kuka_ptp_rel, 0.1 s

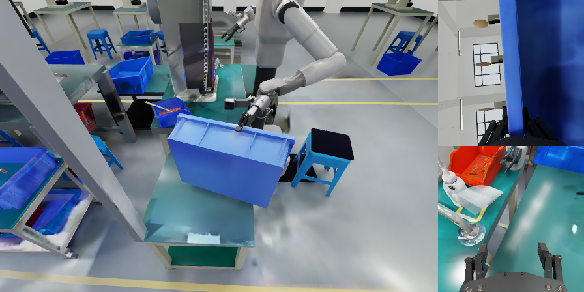R joints -53 23 56 -118 22 23 59, 263 -430 156, 75 32 -58, 40 -92 1, 72. L joints 53 28 -35 -110 30 36 16, 218 698 176, 54 84 -8, -3 -7 -100, 18. Camera 276 1208 622, 1 -70 -71, -100 -2 0

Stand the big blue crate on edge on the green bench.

L: PTP_REL {A1 4.93, A2 -1.40, A3 -5.63, A4 -0.55, A5 -2.23, A6 -7.85, A7 -0.77}
L: GRIP(0.0)
